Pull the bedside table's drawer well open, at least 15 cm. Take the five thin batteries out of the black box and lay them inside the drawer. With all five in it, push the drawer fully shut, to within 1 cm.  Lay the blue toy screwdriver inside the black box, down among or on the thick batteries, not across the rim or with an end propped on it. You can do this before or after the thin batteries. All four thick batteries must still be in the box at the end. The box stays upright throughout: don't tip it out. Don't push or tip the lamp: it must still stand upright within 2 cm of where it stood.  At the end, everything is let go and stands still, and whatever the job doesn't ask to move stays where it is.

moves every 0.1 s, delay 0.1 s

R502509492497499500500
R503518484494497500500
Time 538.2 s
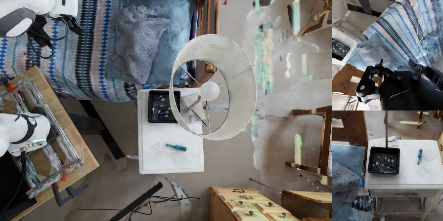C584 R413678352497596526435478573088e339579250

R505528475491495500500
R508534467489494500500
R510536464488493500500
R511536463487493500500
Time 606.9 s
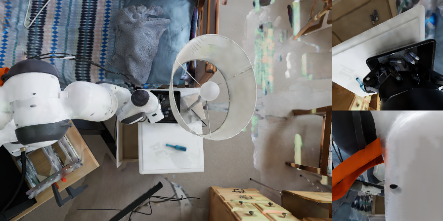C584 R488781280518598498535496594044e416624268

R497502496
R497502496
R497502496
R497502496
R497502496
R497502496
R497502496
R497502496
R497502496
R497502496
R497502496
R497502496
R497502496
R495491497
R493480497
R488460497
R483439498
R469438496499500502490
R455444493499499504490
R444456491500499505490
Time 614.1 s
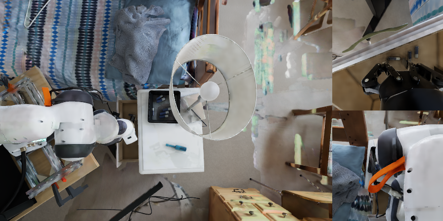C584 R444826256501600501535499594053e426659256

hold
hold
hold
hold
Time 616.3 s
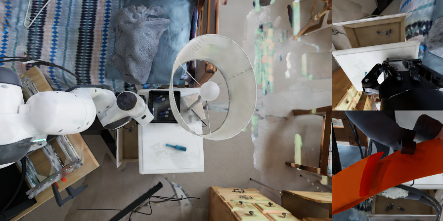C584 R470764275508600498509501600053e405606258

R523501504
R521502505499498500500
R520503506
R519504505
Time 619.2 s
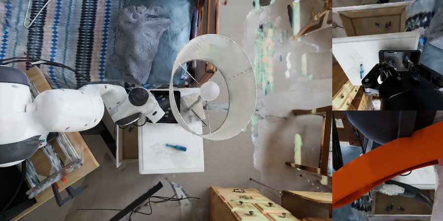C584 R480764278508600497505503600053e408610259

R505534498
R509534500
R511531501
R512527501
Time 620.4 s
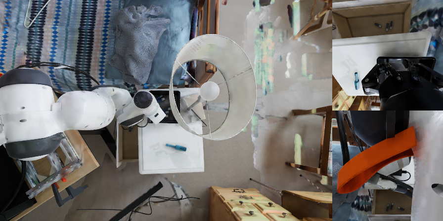C584 R480779276505600496505504600053e415621261

R507512501501500497500
R507510501501500497500
R507509501501499497500
R507509501
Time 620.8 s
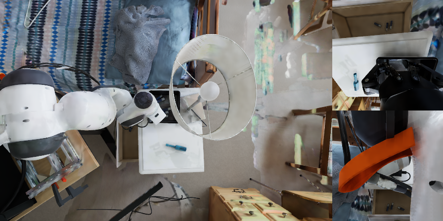C584 R480780276505600496505503600053e416622261

R507509501
R506508500
R504506500
R503503500
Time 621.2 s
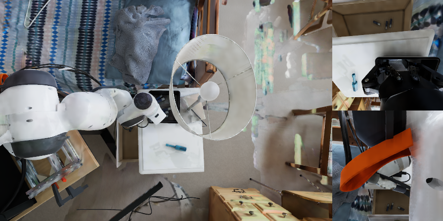C584 R481782277507600497504502600053e417624261

R502501500
hold
hold
hold
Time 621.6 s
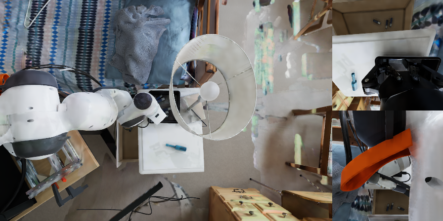C584 R482782277508600497504503600053e417624261

hold
R500501500500501500460
R500501500500501500460
R499501499499501500460
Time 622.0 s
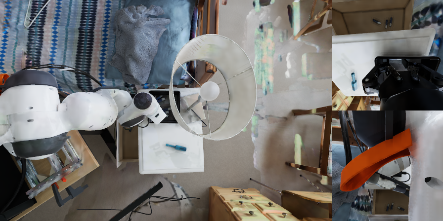C584 R482781278508600497504502600044e417624261

R498501497499501501460
R498501496499501501460
R498501496500500501460
R498501496
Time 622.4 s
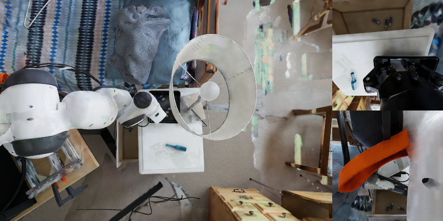C584 R482781278508600497504502600044e416622261

R498501496
R498501496
R498501496
R498501496
R498501496
R498501496
R498501496
R498501496
R498501496
R498501496
R498501496
R498501496
R498501496
R498501496
R498501496
R498501496
R497489497
R496478497
R493456497
R489435497
R473437489499502503490
R455446481499503505490
R442460475500503506490
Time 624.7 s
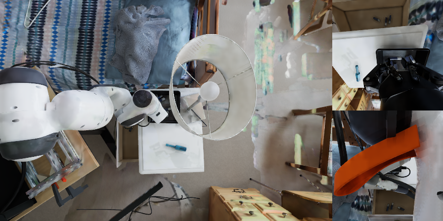C584 R483770276511599497505503600044e412616260

R438480472500503506490
R440494471500503505490
R445503471501502503490
R457502478
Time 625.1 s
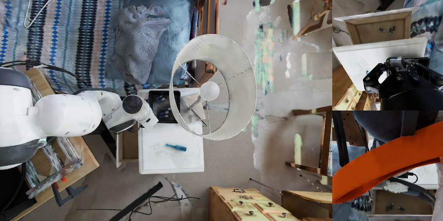C584 R470769268506600496509504600044e408610257

R460505479501502502490
R462508478
R460514476501502502490
R466511481
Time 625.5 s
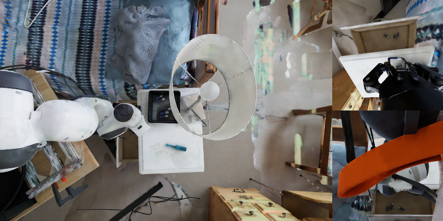C584 R462773262505600496510504599044e408610256

R467515481501502502490
R469518480501502502490
R467522477501502502490
R472517482
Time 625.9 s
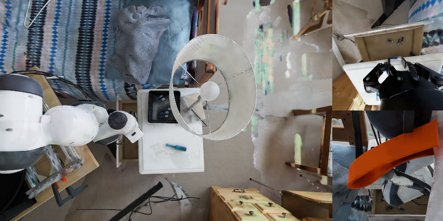C584 R453781255503600496513504599044e412615255

R475520482501502501490
R479524482501502501490
R479529480501502502490
R484523484
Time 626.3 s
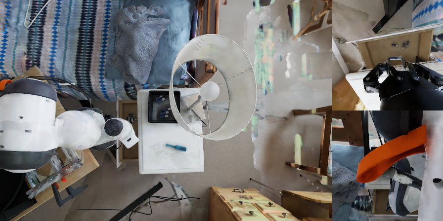C584 R447789249502600495515504599044e416622254

R490527484501502501490
R495531483
R497537481501502501490
R498530485
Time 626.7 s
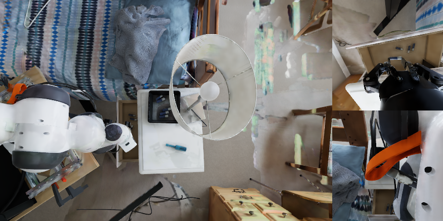C584 R444797244501600495517505598044e419629253

R499534488
R500537492
R500539494501500501490
R500533496
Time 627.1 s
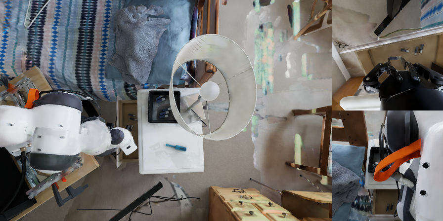C584 R443808240500600495519505598044e423640250

R501530498
R502524499
R503520500
R503516501
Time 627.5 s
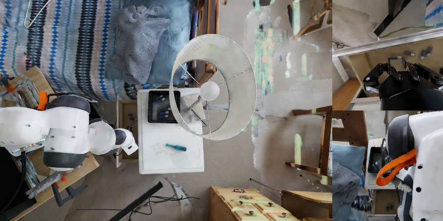C584 R443819239499600494517506598044e425651250

R502512501502502499490
R502509502502502499490
R501507502502503499490
R501506502502503500490
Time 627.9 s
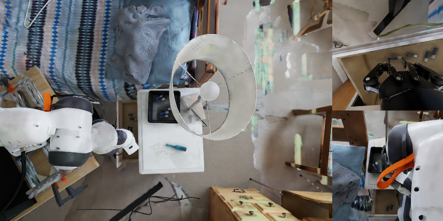C584 R443823239499600494517506598044e425655250

R501506502502503500490
R502505502502503500490
R501502503502503500490
R501499503502503500490
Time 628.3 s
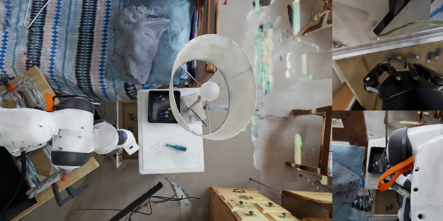C584 R443826239500600494517506598044e425658250

R501497504502503500490
R501496504502503500490
R501495504502503500514
R500495503502502500509
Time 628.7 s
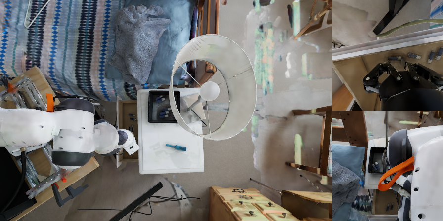C584 R443827239500600495519505598044e425659249

R500495501501501500509
R500494500
R499494500
R498495501
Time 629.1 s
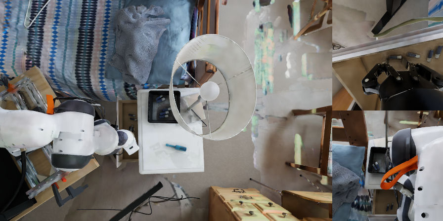C584 R444826239500600496520504598052e425659248

R497496501
R496497501
R497498500
R498499500
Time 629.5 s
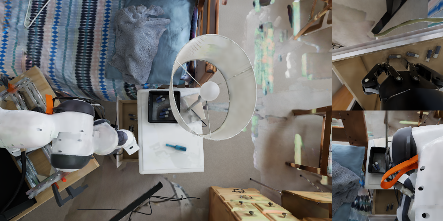C584 R444825240500600496520504598052e425658248

hold
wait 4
R500489500
R500478501
R501459508500506500500
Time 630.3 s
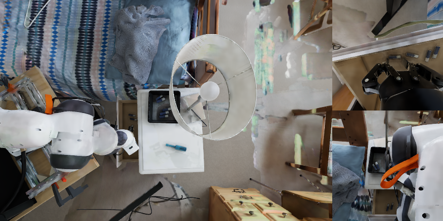C584 R443824240500600496520504598052e425656248

R501443515501512499500
R500430522502518499460
R498423527502522499460
R499421531502524499460
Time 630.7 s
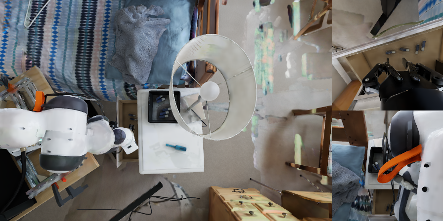C584 R446811244502600498530502596045e423644249

R499421532502525500460
R506426536502526500469
R513430539502527500477
R523439543502528500486
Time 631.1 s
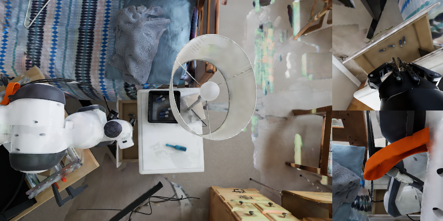C584 R448790254504600500551498586009e417624254

R530446545502528500495
R532457542501525500500
R532466537501522500500
R533473533501520499500
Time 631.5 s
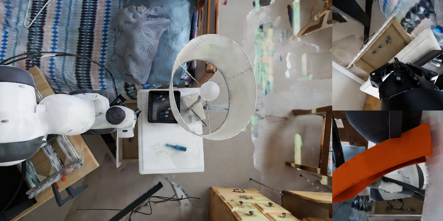C584 R457773268506600501572495570000e408610261

R526483521501515500500
R529487520501515500500
R533488521501516500500e497501519
R537487524500517499500e497503523
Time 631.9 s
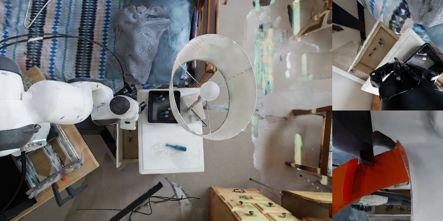C584 R463768275507600501579494560000e405607265

R533489522500514499500
R532492519500513499500
R529496513500512500500
R529499508499511500500
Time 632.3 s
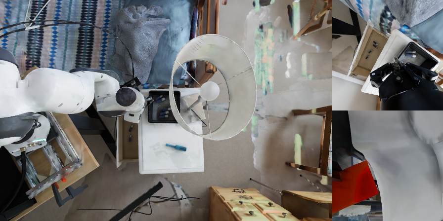C584 R470765283509600502586492551000e404607270

R528501507499510500500
R525503506499509500500
R523506506499508500500
R521507504499507500500
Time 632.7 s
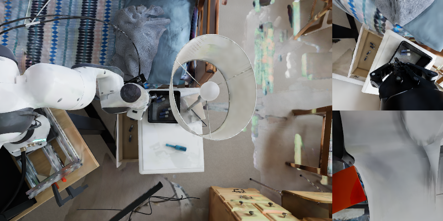C584 R475763285509600502589491544000e403607272

R520508504499506500500
R520507503499506500500
R520507504499507500500
R518507502499506501500
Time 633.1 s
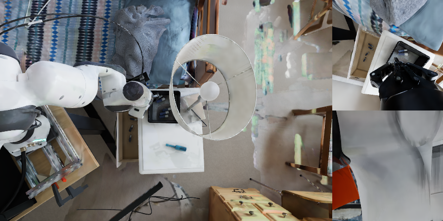C584 R477763287510600502590490541000e404608273

R515507501499505501500
R513507499499504501500
R512507498498503500500
R512507498498503500500
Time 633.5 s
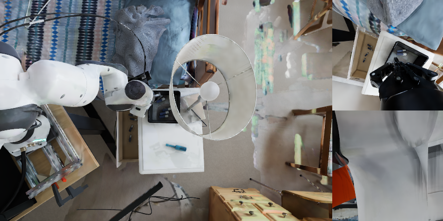C584 R479763288509600502591491540000e404609273

R512506498498503500500
R510506499
R507505500
R504503500
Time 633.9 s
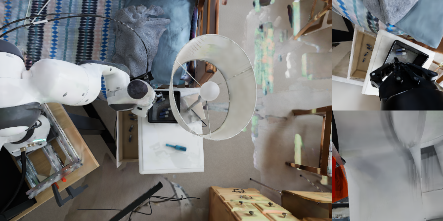C584 R481764287509600501592491538000e405610274

R502501499
hold
R499498499
R498498499
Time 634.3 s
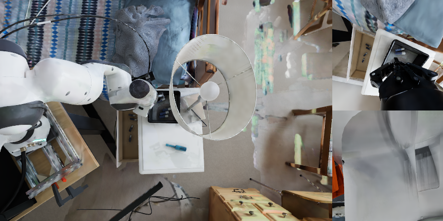C584 R482765287509600500592491537000e406612275

R498498500
R498498499
R498498499
R498498499
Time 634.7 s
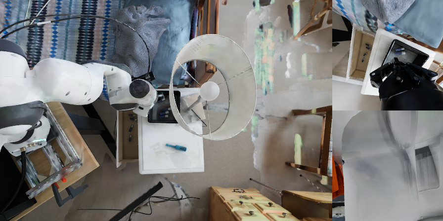C584 R482765287509600500592491538000e406612275

R498498499
R498498499
R499509500501501500500
R499519500
R499519500
R502525501
R506527503
R509527505
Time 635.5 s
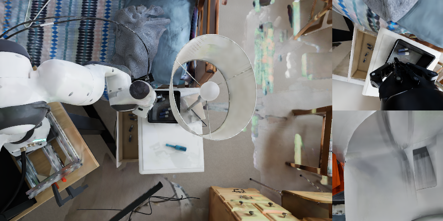C584 R480769286507600499593494537000e408614276

R510523506502501498500
R511521506502501497500
R511518506502501497500
R511518506502501497500
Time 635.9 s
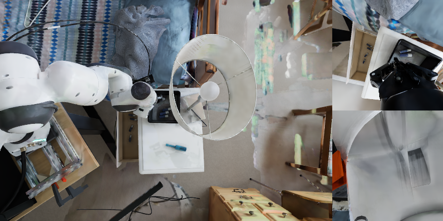C584 R480773286507600499593494537000e410617276

R510515506502501497500
R510515506502501497500
R510516506503501497500
R509517506503501497500
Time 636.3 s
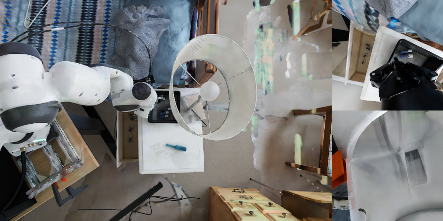C584 R481776286507600499593494537000e411619276

R509515506503501497500
R509512505502501497500
R509509505502500497500
R508508506502500497500
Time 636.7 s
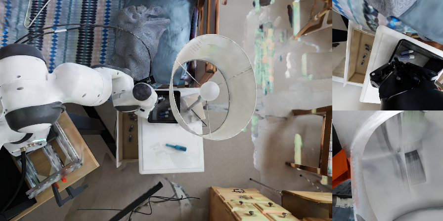C584 R481778286507600499593494537000e412621276

R508507505502500497500
R507507505502500498500
R506507504
R505506503
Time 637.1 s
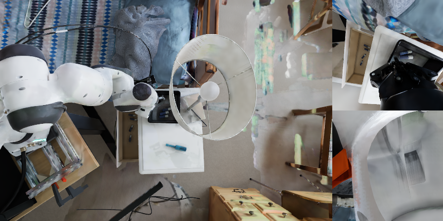C584 R482779287508600500593492537000e413622276

R503503501
hold
hold
R499498501
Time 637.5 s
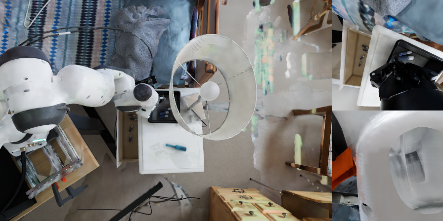C584 R483780287509600501593491536000e414624276

R499498500
R499498500
R499498500
R499498500
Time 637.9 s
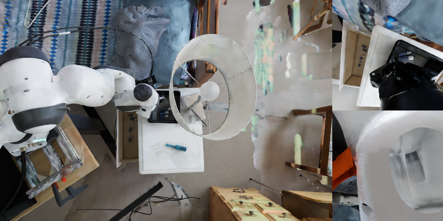C584 R483780287509600501593491536000e414624276

R499498500
R499498500
R499498500
R500498500
R501498501
R504498502
R506498502
R508498504
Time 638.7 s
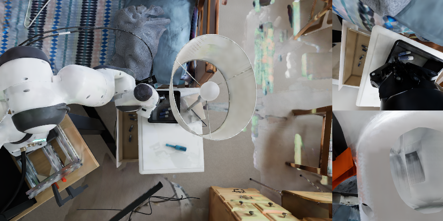C584 R484780288510600501593491537000e414624276

R509499504
R510500505
R511501505
R508503504
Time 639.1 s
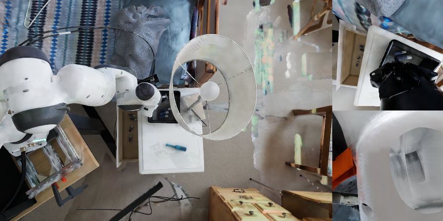C584 R487778289510599501592490537000e414624276

R504505502
R501507500
R499507500
R498502499
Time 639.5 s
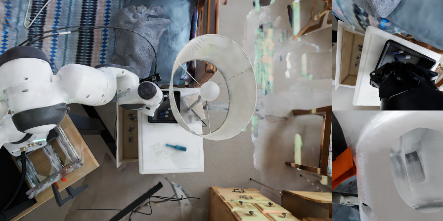C584 R489777290510599502592490537000e414624276

R497495499
R496483498
R495471498
R493460497
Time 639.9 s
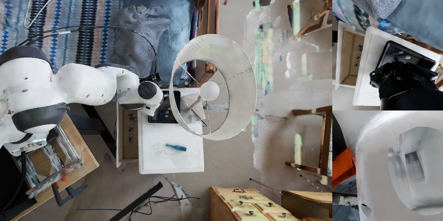C584 R489777290510599502592490537000e413623276

R490454496
R487460494
R485470494
R485482493498497501500
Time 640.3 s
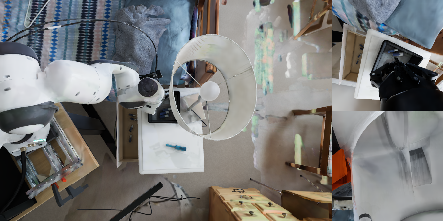C584 R490766291510599502592489537000e410617275

R486490494498493501500
R487495494497486500518
R489495495497481499518
R491495497498477498516
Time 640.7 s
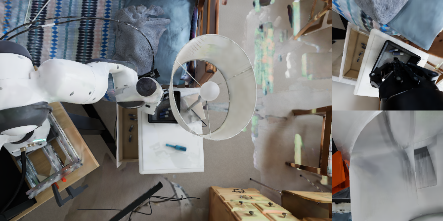C584 R489764291510599502589490544007e408614275

R493494498498475498507
R494493497499473497500
R495493497499473497500
R495493497499472497500
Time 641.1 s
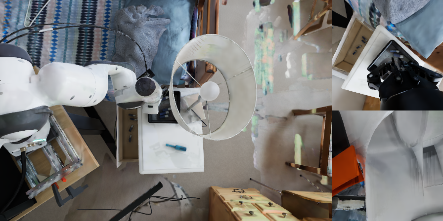C584 R488764291511599503573490567019e409614272

R495493498499472497500
R494493499499472496500
R494494499499472496500
R494494499499472496500
